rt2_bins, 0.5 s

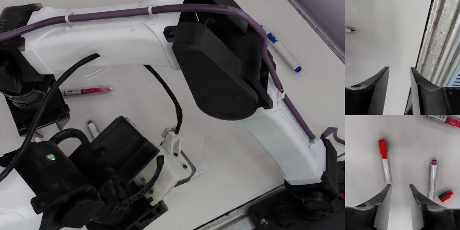R 297 37 74, 36 -3 -93, -4 -100 2, 28. L 86 -2 72, 5 -33 -94, -99 -13 -1, 34. Camera -116 13 703, 46 -23 -86, -45 -89 0

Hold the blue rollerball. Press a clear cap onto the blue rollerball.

0 130 69 131 127 128 115 169 135 103 128 128 128 128 152
